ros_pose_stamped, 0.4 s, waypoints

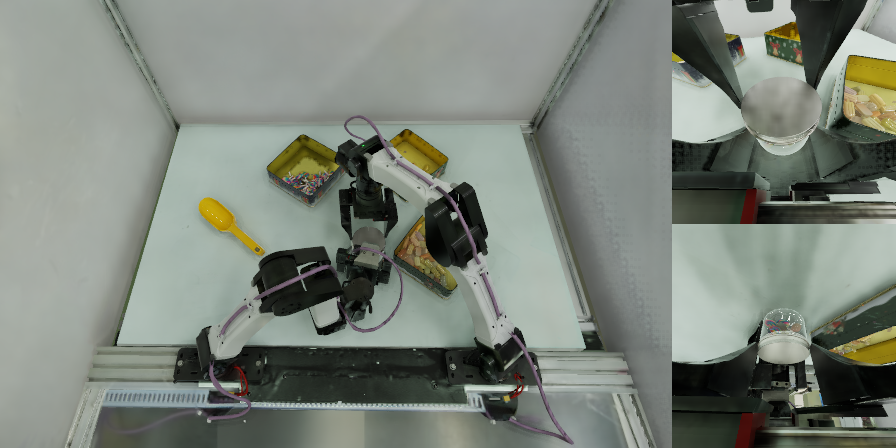R 318 -35 72, -7 -1 -100, 7 -100 0, 83. L 287 -35 21, 97 -21 -8, -21 -98 -1, 82. Camera -179 13 951, 51 3 -86, 2 -100 -3
right_pose: {position: {x: 0.3177, y: -0.0348, z: 0.0717}, orientation: {x: 0.999, y: 0.033, z: -0.034, w: 0.002}}
right_gripper: {position: 0.0833}
left_pose: {position: {x: 0.2874, y: -0.0349, z: 0.0210}, orientation: {x: 0.730, y: -0.082, z: 0.675, w: 0.069}}
left_gripper: {position: 0.0823}

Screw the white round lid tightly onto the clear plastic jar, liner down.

right_pose: {position: {x: 0.3151, y: -0.0439, z: 0.0658}, orientation: {x: 0.980, y: -0.196, z: -0.045, w: 0.001}}
right_gripper: {position: 0.0663}
left_pose: {position: {x: 0.2875, y: -0.0347, z: 0.0212}, orientation: {x: 0.730, y: -0.083, z: 0.675, w: 0.070}}
left_gripper: {position: 0.0679}
